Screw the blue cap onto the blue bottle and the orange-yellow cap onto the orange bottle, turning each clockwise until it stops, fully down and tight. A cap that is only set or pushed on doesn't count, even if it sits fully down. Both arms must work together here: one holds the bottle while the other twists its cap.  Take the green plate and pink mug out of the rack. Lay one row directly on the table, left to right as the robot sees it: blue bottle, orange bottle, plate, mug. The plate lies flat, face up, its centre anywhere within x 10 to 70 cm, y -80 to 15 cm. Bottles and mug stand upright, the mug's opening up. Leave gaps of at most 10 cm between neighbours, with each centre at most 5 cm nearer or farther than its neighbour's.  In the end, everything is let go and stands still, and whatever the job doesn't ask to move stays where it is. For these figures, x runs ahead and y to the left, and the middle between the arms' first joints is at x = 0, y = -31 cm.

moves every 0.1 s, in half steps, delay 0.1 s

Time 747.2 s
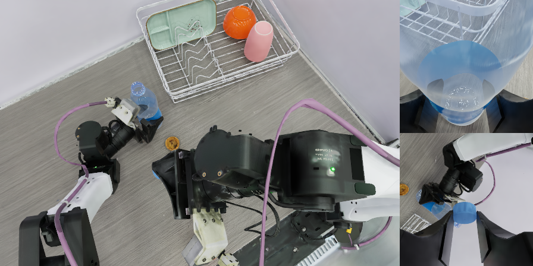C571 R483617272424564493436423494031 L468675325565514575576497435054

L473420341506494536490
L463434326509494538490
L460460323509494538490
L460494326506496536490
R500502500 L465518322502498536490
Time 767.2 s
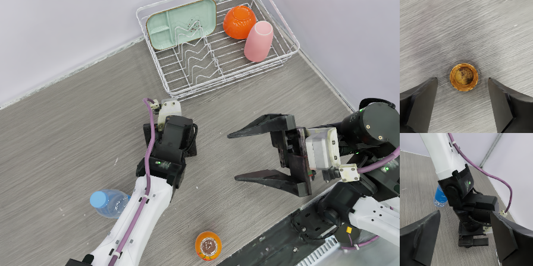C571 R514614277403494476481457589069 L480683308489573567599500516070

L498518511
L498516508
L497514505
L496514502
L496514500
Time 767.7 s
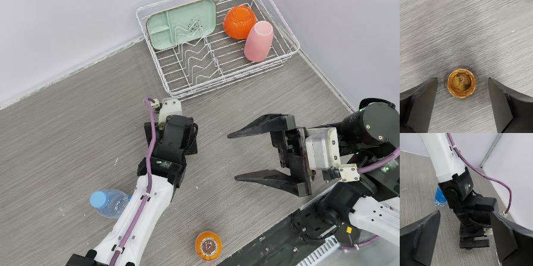C571 R514614277403494476481457589069 L480684310490572568599499516070

L496514500
L494514499
L495514497
L496512495
L500508496
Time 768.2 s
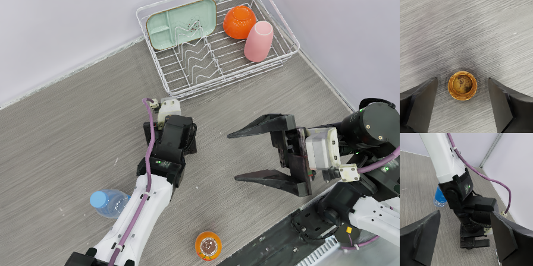C571 R514614277403494476481457589069 L479685310489572568599499516070

L502504497
hold
hold
hold
hold
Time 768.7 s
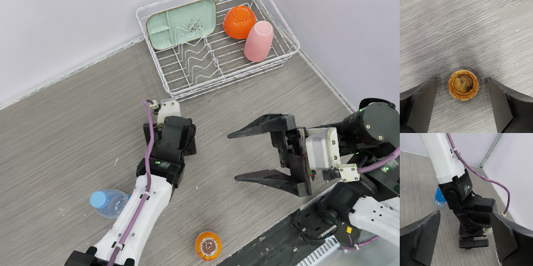C571 R514613277403494476481457588069 L479686310490573568599499516070

hold
L500498500499500502460
L500498500499500502460
L500498500500500500460
L500498500500500500462
L500498500500500500463
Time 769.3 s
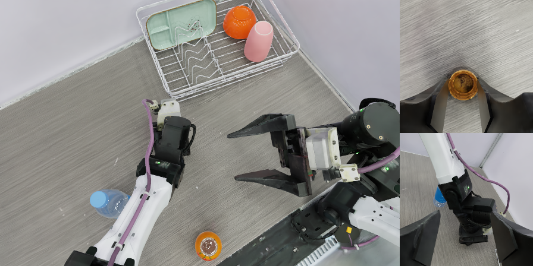C571 R514613277403494476481457588069 L479686310490573568599499516038

L500498500499500502463
L502486497501500498490
L505474496502500497490
L513436482515498479490
L523398470527494463490
L536356452542494439490
L547318454558492420490
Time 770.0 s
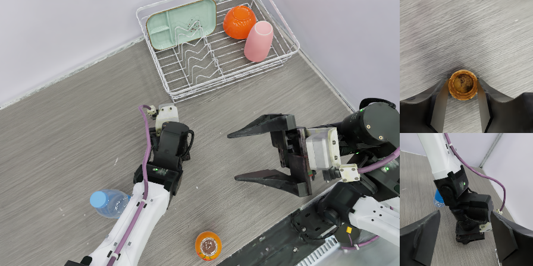C571 R514613277403494476481457588069 L480682302496572569598490517038

L557298460569494406490
L560296459570498400490
L566298453569506394490
L570296447568516392490
L570294439565526392490
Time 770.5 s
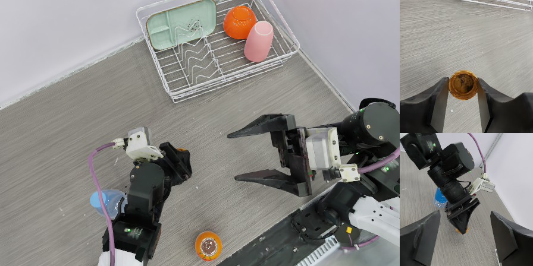C571 R514613277403494476481457588069 L488656291523540589578438508038

L568290434566532395490
R497504501502498501500 L565290432562540402490
R496506500 L562294425561546408490
R491510499504496500500 L548322436551542428490
R489516498507494500500 L535352442543536444490
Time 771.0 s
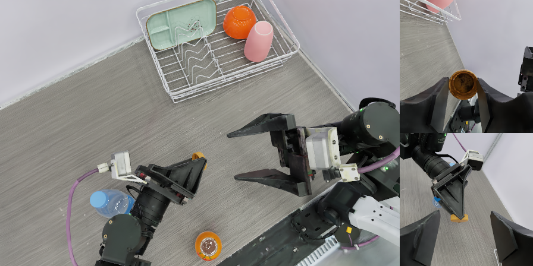C571 R514613277403493476481457588069 L499630282547494588533409476038

R491516499505496499500 L521394457531526465490
R495514497505496499500 L511428467522518479490
R498510492 L506454475514510488490
R501510491 L501468482510506492490
R501510491 L499476486509504494490
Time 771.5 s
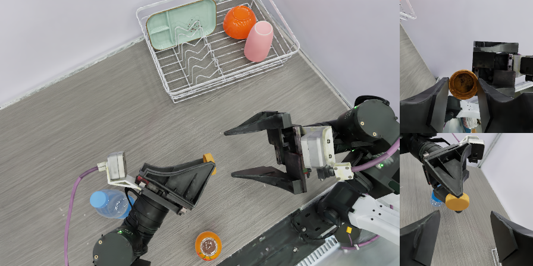C571 R513614278403494476481455587069 L502619278553479582517408465038

R501510491 L499478486508504495490
R500510493 L498480487507502497490
R500510493 L498482492505502499490
R500510496 L497486493
R501510498 L498492496
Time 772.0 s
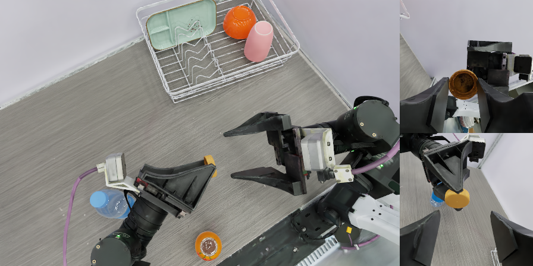C571 R512614277403494475481454586069 L502617277555475580515409461038

R500512500
R499510502
R499506502 L501504503
L501504503
L501504503
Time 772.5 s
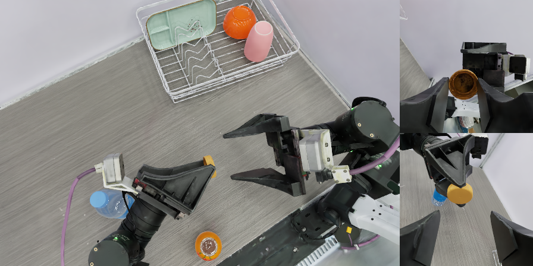C571 R512615277403495475480454587069 L502616276555474580515409461038

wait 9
R495500497
R491502495
R478502487
R464504485
R457504490
R456500499500508500500
R468494511501512503500
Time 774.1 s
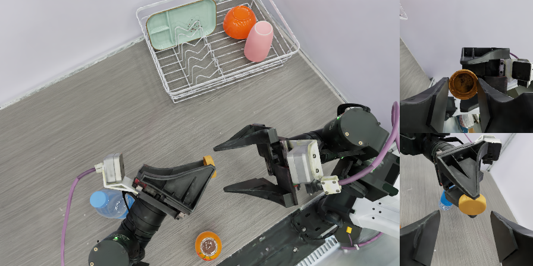C571 R507618271405497470474457586070 L502616277555475580515409461038

R478484513504510505500
R487476513505510508500
R494472510506508509500
R495472509506506509500
R496472507506504509500
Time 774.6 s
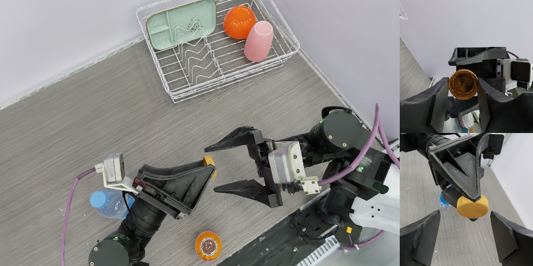C571 R505620272404498473476458588069 L502616277555475580515409461038

R496474507506504509500
R497474505505502508500
R497474505505502508500
R498478503503502507500
R498482503
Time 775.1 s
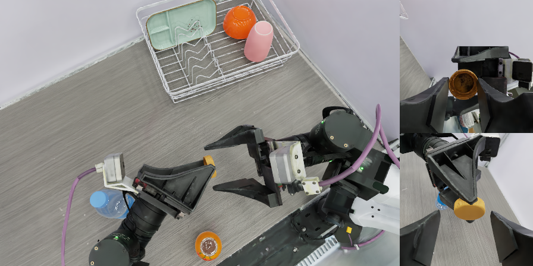C571 R504618273403496474478456587070 L502617277555475580515409461038

R499488502
R500494500
hold
hold
hold
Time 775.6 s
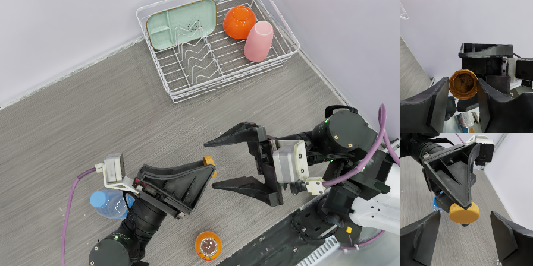C571 R504616274403495475480455587070 L502617277555475580515409461038

hold
R501502498499500497460
R500502500499500497460
R500502500499500497460
R500504500499500497463
R500504500498500499463
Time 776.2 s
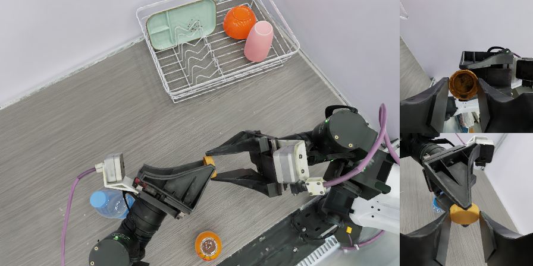C571 R504616273403495475480455587038 L502616277555475580515409461038

R500504500498500499463
R500504500 L500498500500500500517
R500504500 L500498500500500500517
R500504500 L500498500500500500516
R500504500
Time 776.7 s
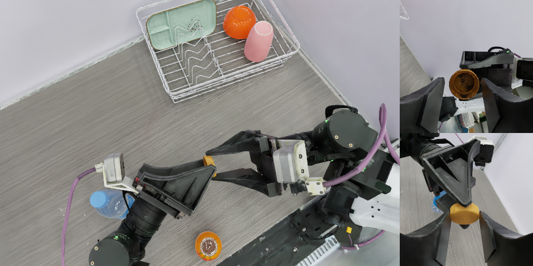C571 R504616273403495475480455587038 L502617277554475580515409462054

R500504500
R501504498
R500504500
R501504498 L491498492
R501504498 L483500485
R490506513500504488490 L467510461505504515500
R479510527499510478490 L454522437508506529500
R454510549502520454490 L454544406516514552533
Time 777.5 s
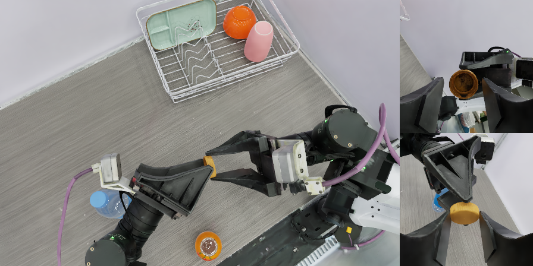C571 R503616274403498476479456587038 L498617275555476580519410460054

R434512566506528436490 L467564389520522571533
R426522572515530418490 L486596381526534584525
R434538574520530405490 L497626379528542592500
R466554559521524415490 L508652383532550590500
R496552542519516430490 L513664386536554587500
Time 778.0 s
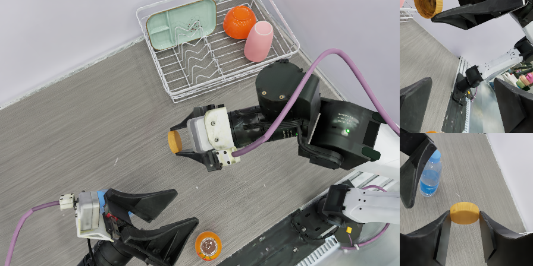C571 R485613286407537490475461589038 L492624256573489568547436439086

R523550523515510453490 L520664398543558575500
R528532512510504471490 L521660408549560565500
R520516505507500485490 L523652423554562549500
R511502502506498494490 L523646435558562540500
R504492500505498499490 L521618450550552526500
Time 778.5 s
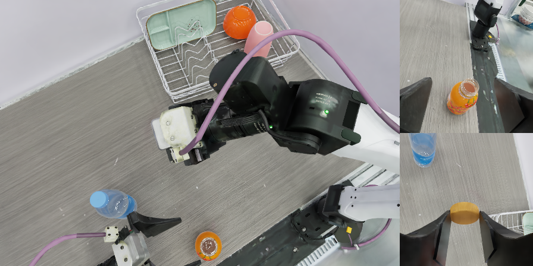C571 R489621289417556496471464588038 L495651243592508539540474412086

R499488502506498501490 L519584460549544516500
R499488502 L514540469540530508500
R498492499 L510518476528520503500
L508508475516514500500
L507510474507510500500
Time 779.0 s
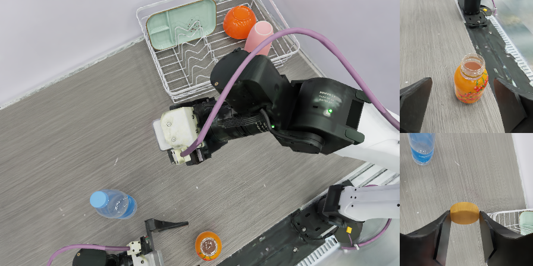C571 R489619289417556497470461587038 L496659242596508527528496404086

L507512474501508498500
L507514474497508498500
L505512477494506499500
L504506486497504498500
L501504494
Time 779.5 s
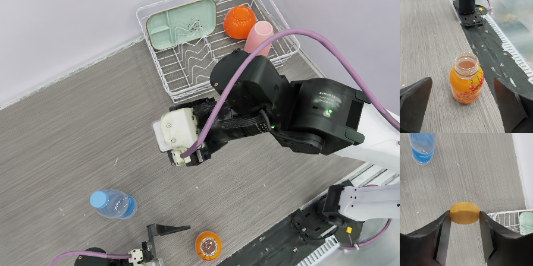C571 R489619289417556496470461587038 L497660239597508524524497403086

L500502496
hold
hold
hold
L503506502497502501500
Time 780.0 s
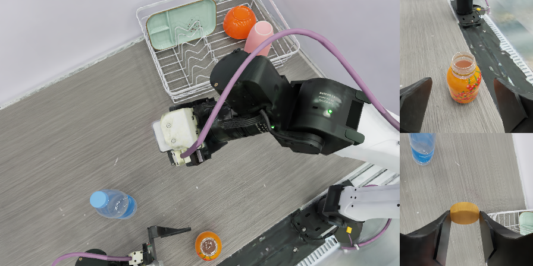C571 R489619289417556496470461587038 L497661238597507524524497403086

L507514504
L517530506500508500500
L524542510501512498500
L529550513505516499500
L531548514508516498500
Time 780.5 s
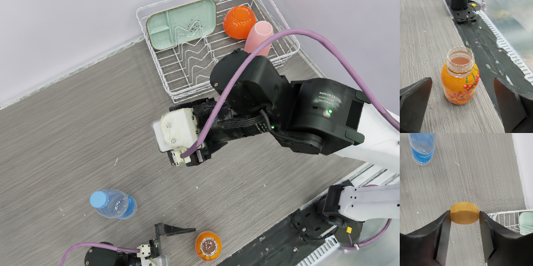C571 R489619289417556496470461587038 L501669238598508517518490402086

L530538516515516498500
L529530522518516497500
L525522524521514496500
L520518524518512497500
L516514519518510497500
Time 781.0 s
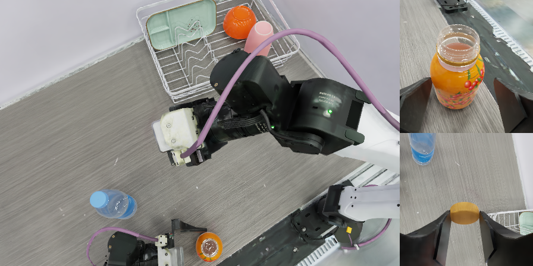C571 R489619289417556496470461587038 L506679238599508508508490401086

L514512516515508498500
L510508515514506497500
L506504513511504497500
L503498514510502499500
L503494514510502499500
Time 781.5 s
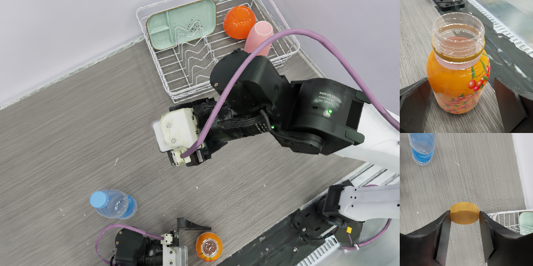C571 R489619289417556496470461587038 L507682239600506504505493400086

L503494511507502500500
L503494511507502500500
L503494511507502500500
L501496510
L500498504
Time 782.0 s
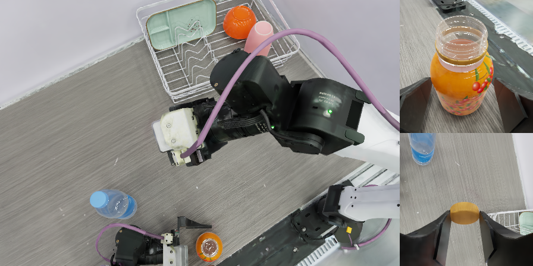C571 R489619289417556496470461587038 L508681240600506504504495400086

hold
hold
hold
L499496502
hold
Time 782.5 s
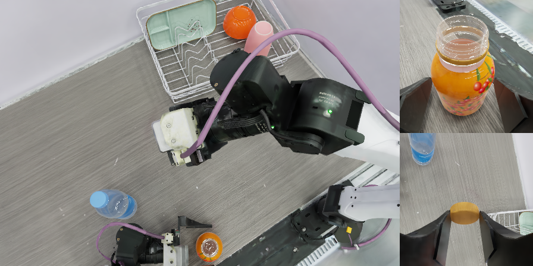C571 R489619289417556496470461587038 L508681240600506503504496400086

hold
hold
hold
L500500500500498500460
L500500500500498500460
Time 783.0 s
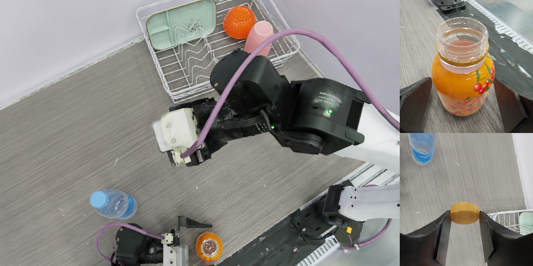C571 R489619289417556496470461587038 L508681240600506503504496400077

L500500500500498500460
L500500500500498500460
L500500500500498500460
L500502500498498499460
L500492500
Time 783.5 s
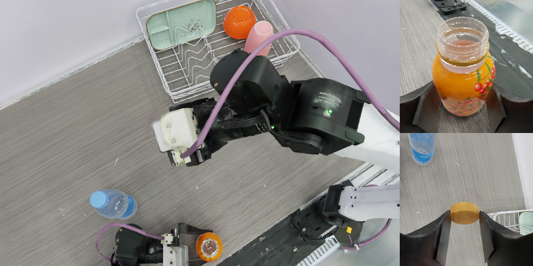C571 R489619289417556496470461587038 L508680240600506503504498400056

L500484500496496502490
L503468514493482508490
L506452529493466512490
L505448557490442517490
L502460578483422520490
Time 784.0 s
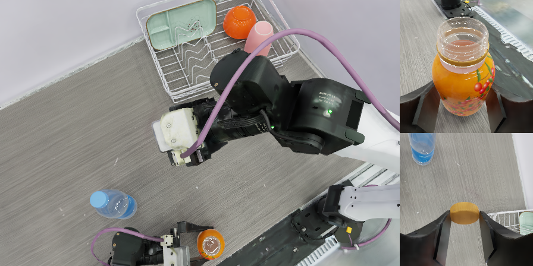C571 R489619289417556496470461587038 L509670244599507513513503401056

L487480602476404520490
L473494617473394521490
L461506630475392518490
L450506640481390516490
L442504645490388513490
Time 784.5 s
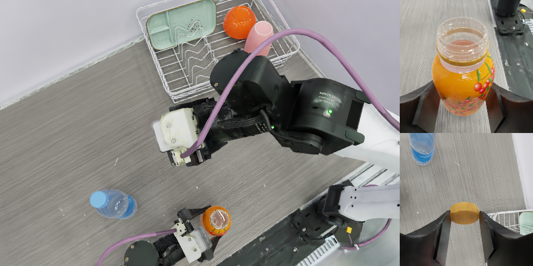C571 R489619289417556496470461587038 L509665259580519558559500419056

L438502645495386511490
L435512641499384509490
L430514638503382507490
L428514630510380503490
L427510620516380500490
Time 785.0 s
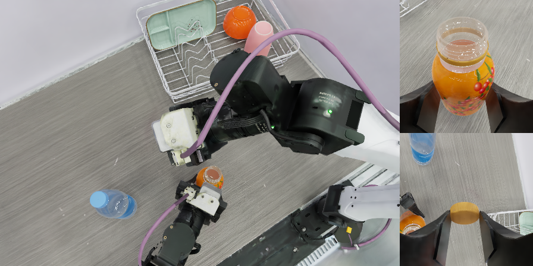C571 R489619289417556496470461587038 L504669281532526591594504466056

R497510505500502493490 L434508605524384498490
R495522509499502483490 L438506591528386496490
R496550518499506460490 L444510573532390494490
R497588528497508435490 L449516560532392494490
R510628534497510412490 L455522536527410493490
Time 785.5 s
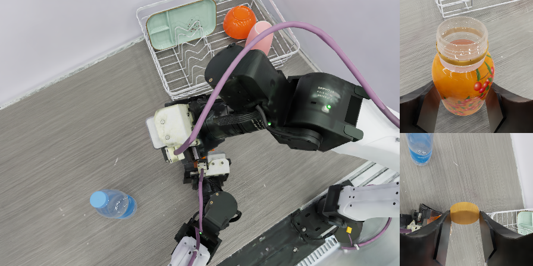C571 R486619291421561498469463588038 L499675299475515596597507525056

R533652534498508398490 L460526516520428494490
R558656531502504393490 L464526497514452497490
R574646529502500393490 L474522493511468497490
R579632527502494396490 L483518494508480498490
R581622528503492399490 L489516495505486499490
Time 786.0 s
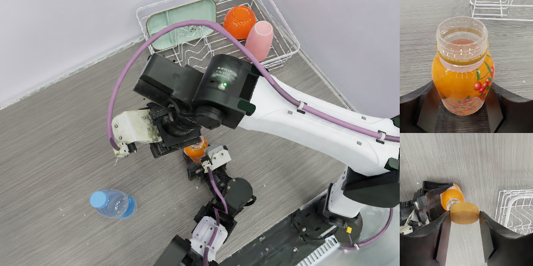C571 R487642298462592500459483589038 L496680302450507586587501550056

R576598521501490414490 L492514498502490501490
R573574514500490430490 L493514496499492502490
R562540505500490451490 L493514496498492503490
R549518500499492467490 L495514497498492503490
R540508496498492476490 L495514497498494503490
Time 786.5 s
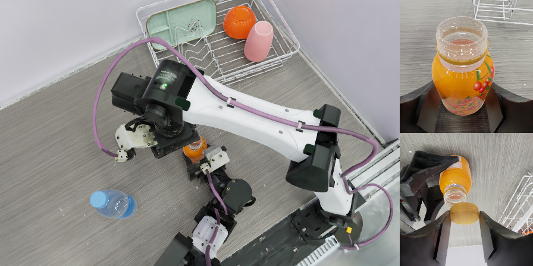C571 R493654302492600502453495588038 L495681302449506586586499551056

R534512495496494479490 L495514497498494503490
R531514495496494479490 L495512497498494503490
R529514494495494481490 L496512495495496504490
R526514495497496482490 L496512495495498504490
R519512495497496486490 L496512495495500504490
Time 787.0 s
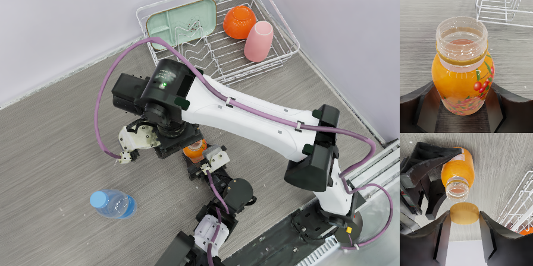C571 R495654302497600501451498587038 L495681302447505585585498553056

R514506497498498492490 L496512495495500504490
R507502497 L496512495495500504490
L496510495495500504490
L496510495495500504490
L496510495495500504490
